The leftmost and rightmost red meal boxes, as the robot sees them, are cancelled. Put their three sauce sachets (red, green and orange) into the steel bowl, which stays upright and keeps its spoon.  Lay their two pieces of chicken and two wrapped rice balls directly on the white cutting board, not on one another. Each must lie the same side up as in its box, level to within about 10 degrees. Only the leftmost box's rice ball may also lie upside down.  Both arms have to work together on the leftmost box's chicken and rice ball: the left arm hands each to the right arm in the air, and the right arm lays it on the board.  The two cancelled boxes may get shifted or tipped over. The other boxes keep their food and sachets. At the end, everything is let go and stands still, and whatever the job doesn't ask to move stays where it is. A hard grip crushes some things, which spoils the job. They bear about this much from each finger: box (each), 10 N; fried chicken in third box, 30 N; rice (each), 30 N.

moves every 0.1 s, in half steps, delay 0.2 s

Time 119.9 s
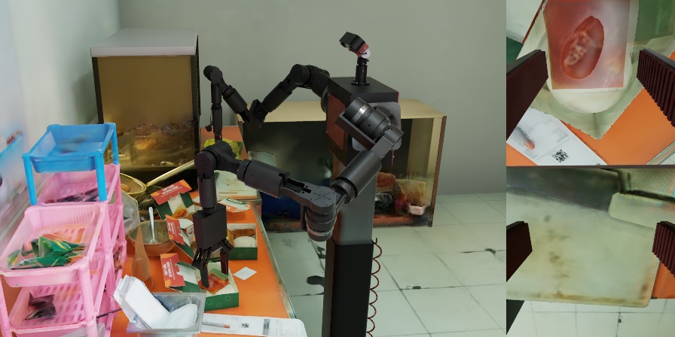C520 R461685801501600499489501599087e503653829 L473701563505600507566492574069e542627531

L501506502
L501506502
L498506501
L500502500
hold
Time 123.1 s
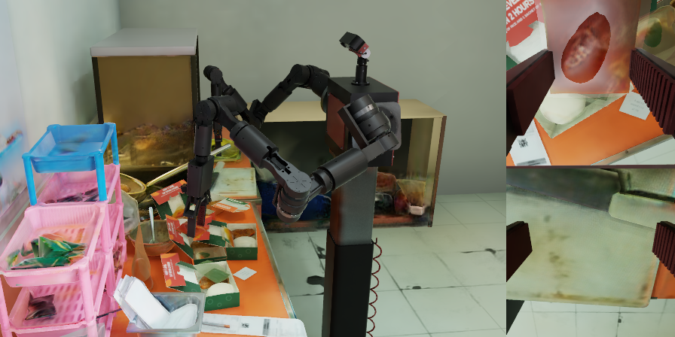C520 R461685801501600499489501599087e503653829 L458670580488599506531498595057e526621541

hold
L486502508501496502500e492504510
L452508537505484504500e469512538
L413512572508472505500e444516577
L388514604506464506500e425514614
L381512630504460507500e420508641
L386504646501462509500e428496657
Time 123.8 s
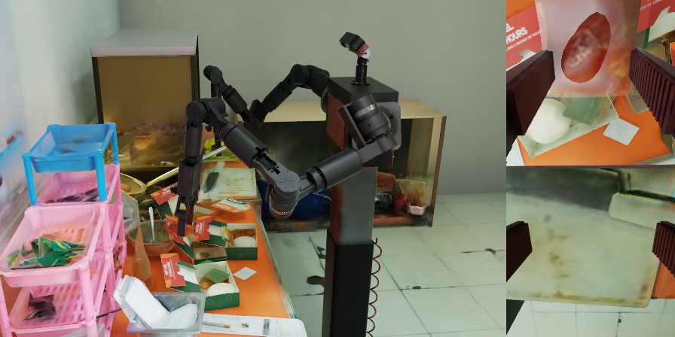C520 R461685801501600499489501599087e503653829 L442673591485599506511495599057e518622555

L403494647496466512500e442484661
L425484633493472511500e459476647
L449480607493480511500e476474618
L472486569495490508500e489484573
L491492531e497492530
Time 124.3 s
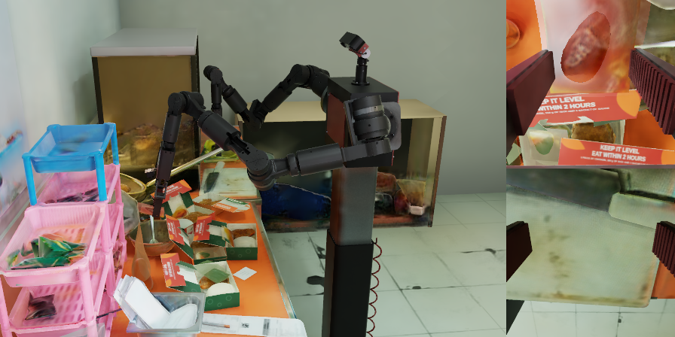C520 R461685801501600499489501599087e503653829 L419671625474596497480498598057e504620588

L500498507
hold
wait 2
L487534501502498499500e504516514
L471618502504496495500e515550540
L482698502503498489500e527576559
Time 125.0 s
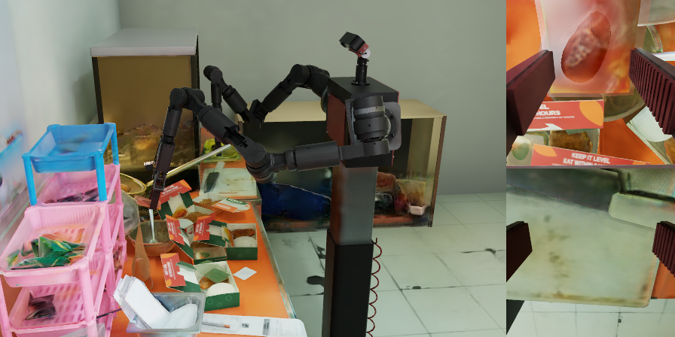C520 R461685801501600499489501599087e503653829 L416673628472596495479499598057e504621597

L508684502501502486500e526566550
L515590505499502491500e515530524
L506520506
hold
hold
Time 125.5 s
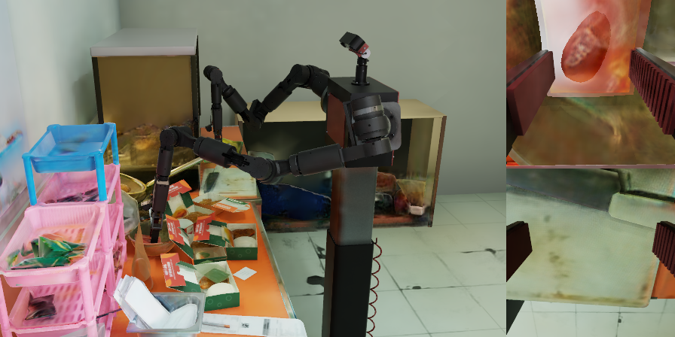C520 R461685801501600499489501599087e503653829 L415704628480598496479499598057e507631605

hold
L500500500500500500514
L500500500500500500510
L500500500500500500507
hold
hold
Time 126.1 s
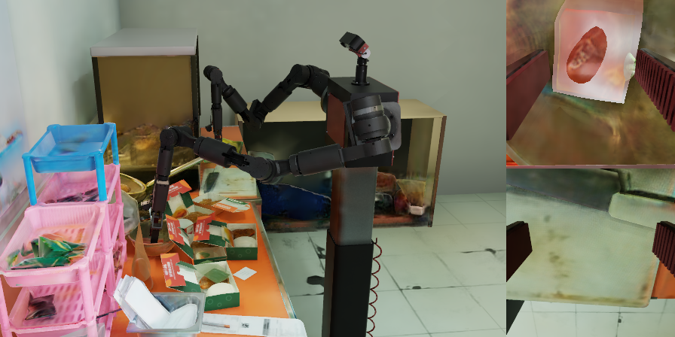C520 R461685801501600499489501599087e503653829 L415704628480598496479499598066e507630605

hold
L500462500
L500424500
L498408501
L498408501
L519414481506484499500
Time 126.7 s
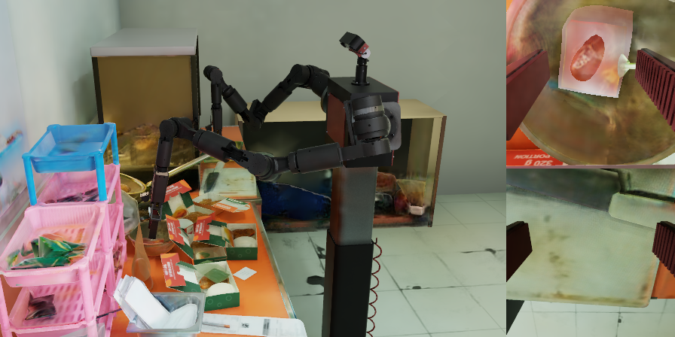C520 R461685801501600499489501599087e503653829 L415692628479598496479500598066e505627604

L539418464510468496500
L545420456509466495500
L549424453507466493500
L549424453509466495500
L548422456509466495500
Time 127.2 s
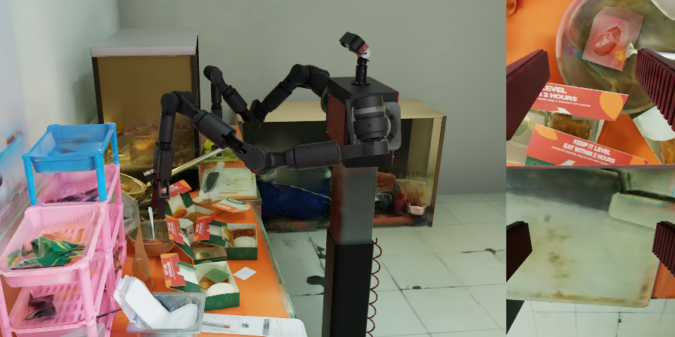C520 R461685801501600499489501599087e503653829 L424671619484599497455495589066e503621600

L528454473505480497500
L505486492
hold
hold
hold
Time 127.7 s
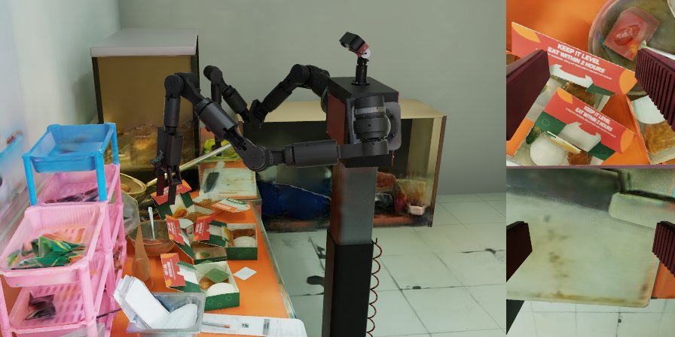C520 R461685801501600499489501599087e503653829 L431660613486599499441493580066e503621594

L503508493502498499500e502508492
L508526474504492500500e510526466
L518546449510482501500e522550432
L535562424512476500500e538566401
L554572405512474500500e556572381
L576574394508474497500e575570367
L596570396504474495500e589556363
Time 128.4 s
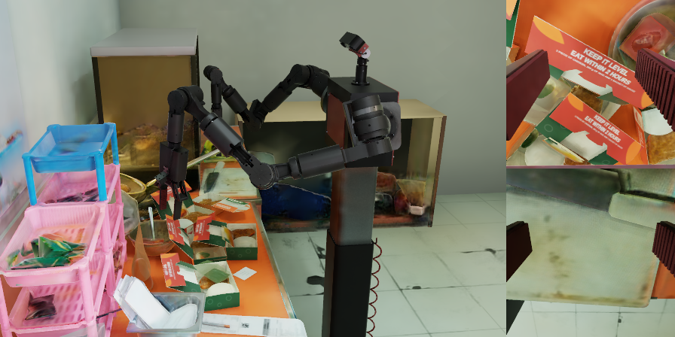C520 R461685801501600499489501599087e503653829 L438672600486599506428486568066e511630578

L611564406501478494500e598542369
L619554419497484492500e599526382
L614540437496490490500e588508403
L596528455495494491500e571500428
L560516472497496495500e544498457
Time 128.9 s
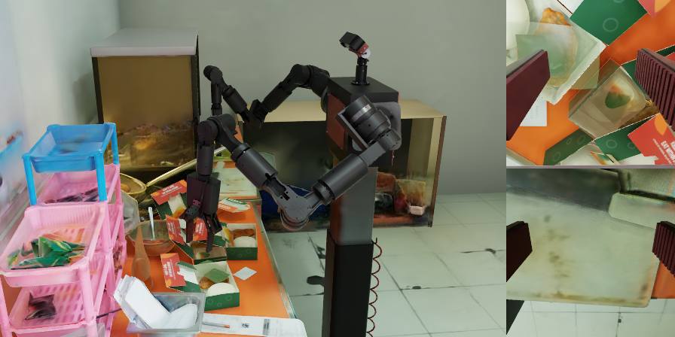C520 R461685801501600499489501599087e503653829 L465687580490599506416488554066e530640549

L524508490e519498481
L505502497
hold
hold
hold
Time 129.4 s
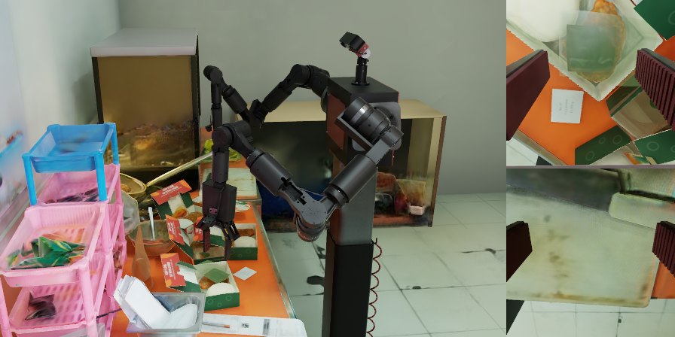C520 R461685801501600499489501599087e503653829 L473689576492600504415491552066e539641541

L501524502e510510501
L503570501e528530504
L506580501e531534504
L507544500e517518504
L504512500
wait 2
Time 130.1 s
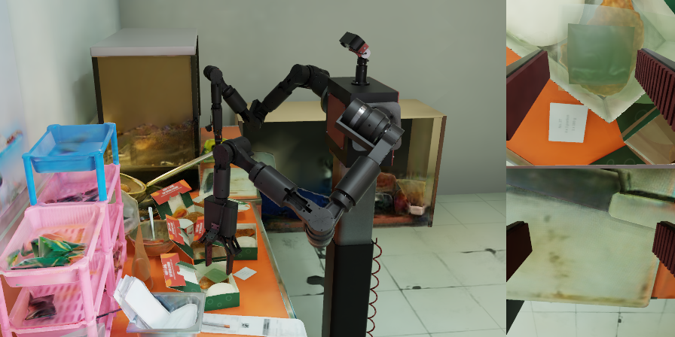C520 R461685801501600499489501599087e503653829 L474701576493600504415492552066e543645542

hold
L500502500
L500504500
L500504500
L500504500
L498506501
L500506500
L500506500
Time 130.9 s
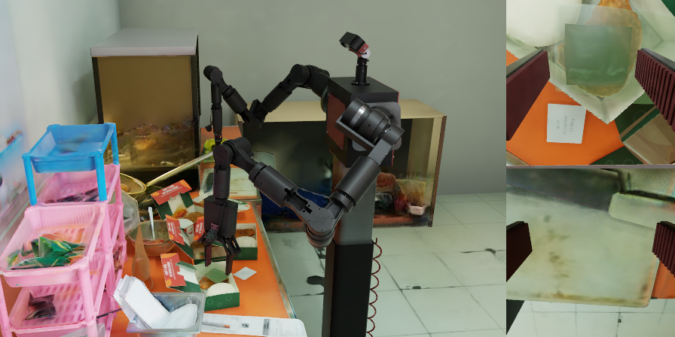C520 R461685801501600499489501599087e503653829 L473702577492600504415491552066e543646542

L500506500
L500504500
hold
hold
hold
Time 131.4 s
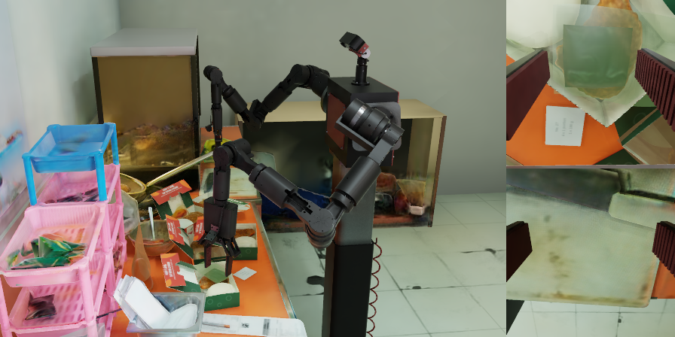C520 R461685801501600499489501599087e503653829 L473703577492600504415491552066e544646542

hold
L498504501
L498504501
L500504500500498500500
L500500500500500500500
L500500500
L500500500
L502496499
L503496501
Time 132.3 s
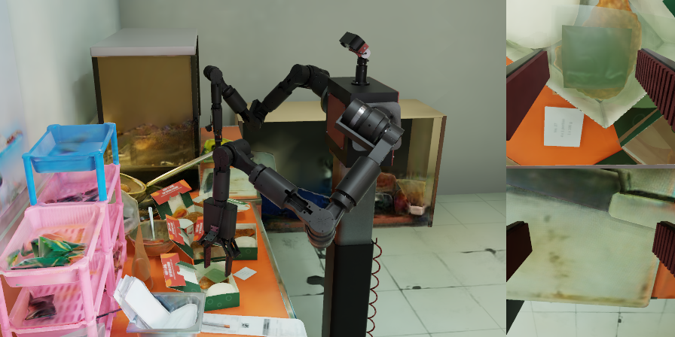C520 R461685801501600499489501599087e503653829 L473703577492600504415491552067e544646542

hold
hold
hold
L499502498
L498504501
L498504501
L500504500500498500500
L500500500
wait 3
L500496500500500500492
L500492500500500500492
L496488498500500500494
L492486495
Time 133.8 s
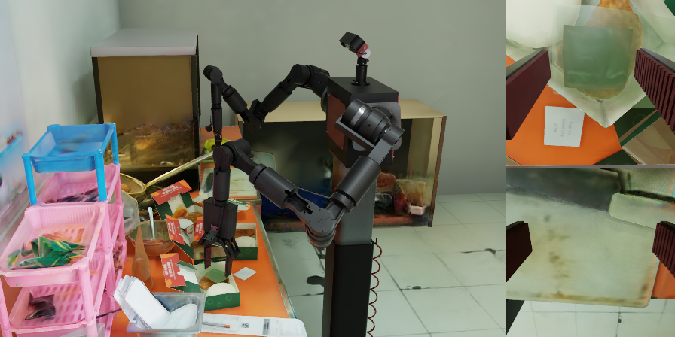C520 R461685801501600499489501599087e503653829 L473702576492600504415492552059e543646542

L495492496
L497496499
hold
hold
hold
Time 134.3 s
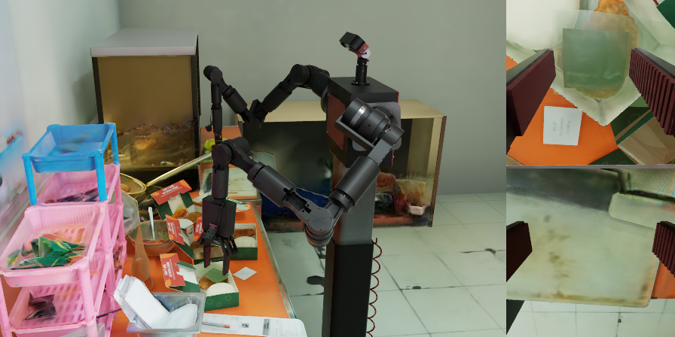C520 R461685801501600499489501599087e503653829 L472701576492600504415491551058e543645542

hold
L500502500
L500504500
L500504500
L500506500
L500506500
L502506499
L501504502
L501504502
L500506500
L500506500
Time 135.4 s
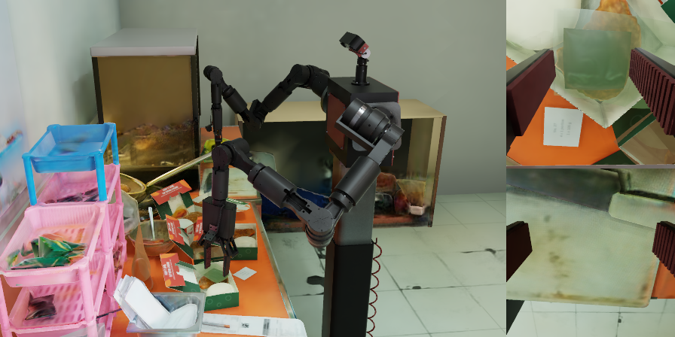C520 R461685801501600499489501599087e503653829 L472702576492600504415491551058e543646542

L500506500
L501506502
L501506502
L500504500
L500504500
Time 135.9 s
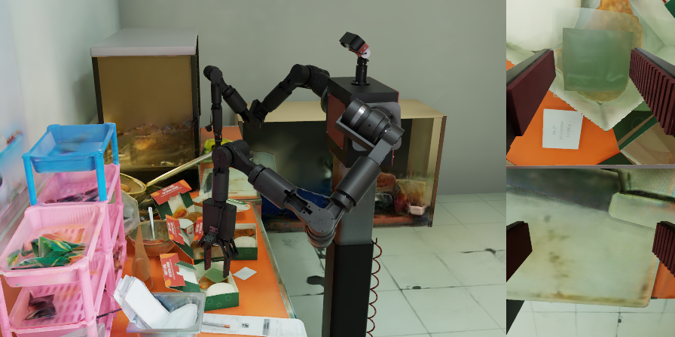C520 R461685801501600499489501599087e503653829 L472703576492600504415491551058e544646542

L500506500
L500506500
L500506500
L500506500
L500504500
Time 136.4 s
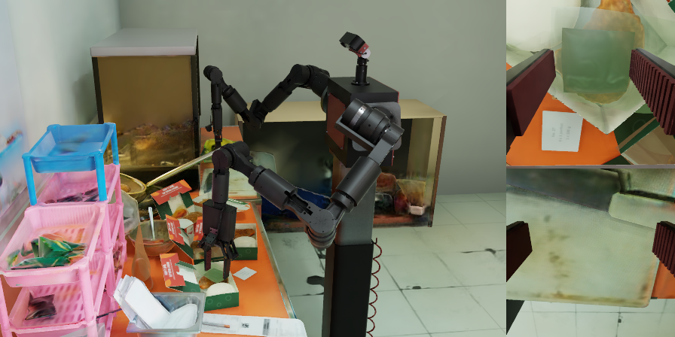C520 R461685801501600499489501599087e503653829 L472705576492600504415491551058e544647542

L499504503
L498506501
L500506500
L500506500
L500506500
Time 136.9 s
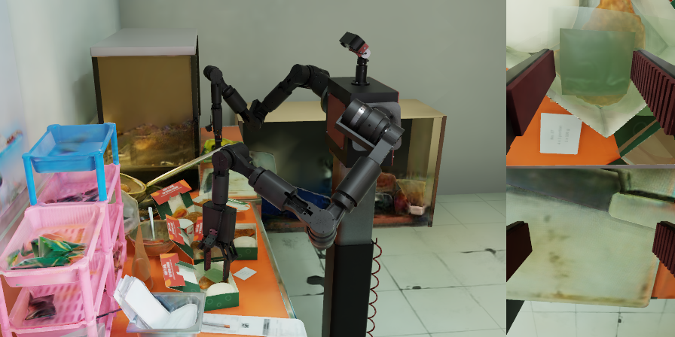C520 R461685801501600499489501599087e503653829 L472706576492600504415491551058e544647542

L500506500
L500500500
L500500500
L500500500
L501498502
L503496501
hold
L500498500
L500498500
L498498501500500500495
L499500498500500500495
L500500500500500500494
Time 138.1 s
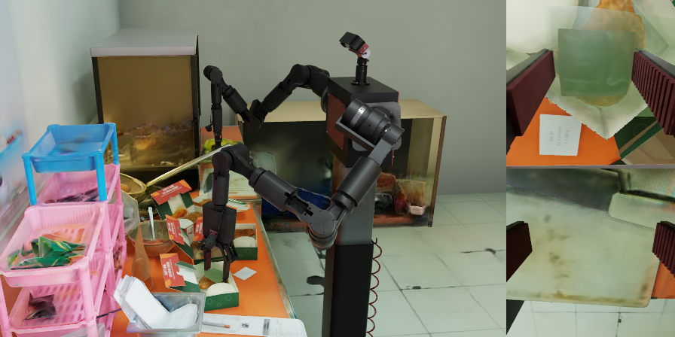C520 R461685801501600499489501599087e503653829 L472706577492600504415491552058e544647542

L500500500500500500494
L500500500500500500494
L500500500500500500494
L500500500500500500494
L500500500500500500495
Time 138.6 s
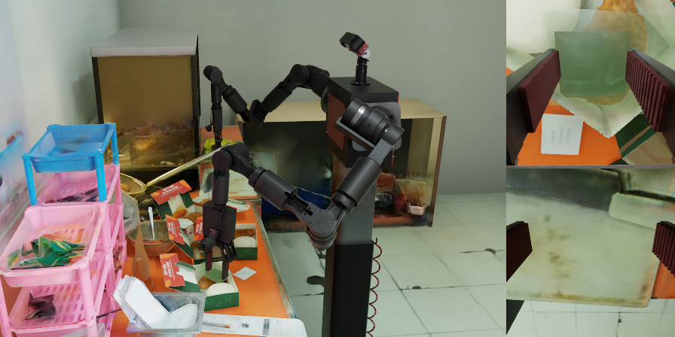C520 R461685801501600499489501599087e503653829 L472705576492600504415491552049e544647542

L500500500500500500495
L500452500500500500507
L500404500
L475400520496516505500
L453416538492532510500
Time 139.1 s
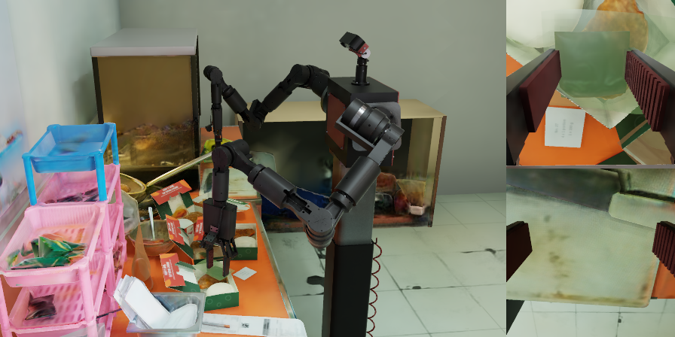C520 R461685801501600499489501599087e503653829 L473697577493600504415492552049e540644544

L446418550490536511500
L448420549489534509500
L445420548489534509500
L446420550490534511500
L470452531494520506500
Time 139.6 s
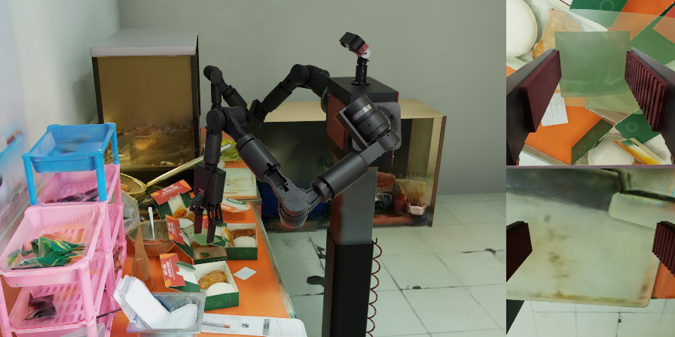C520 R461685801501600499489501599087e503653829 L460676588485599499436491576049e525634550

L492484510
hold
hold
hold
L489502509501502502500e495500508
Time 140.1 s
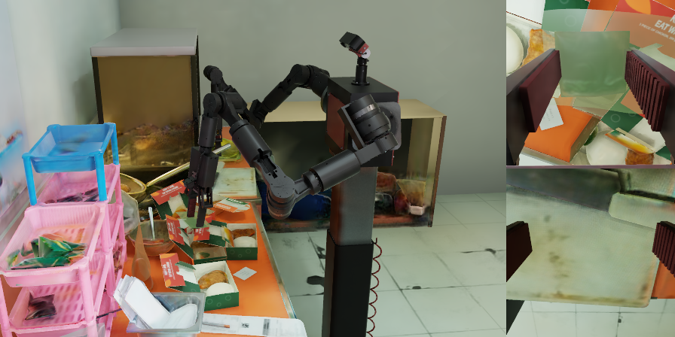C520 R461685801501600499489501599087e503653829 L456669592483598498443492582049e517628558

L462506533503508501500e481500530
L428510563503516501500e462494561
L403510590500520504500e452488586
L393508604497524507500e449480604
L393504608494530509500e453472614
L400500601489530509500e460466614
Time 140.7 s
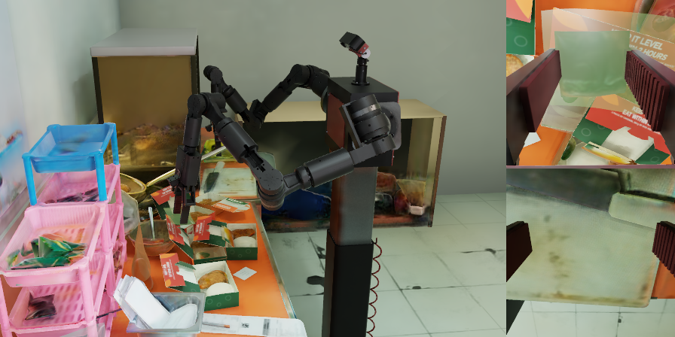C520 R461685801501600499489501599087e503653829 L434672611479598500460491591049e510625573

L418494588486526508500e469462606
L439490568486520508500e482466584
L464488544491512505500e490478553
L487496517497504502500e496490521
L498498504
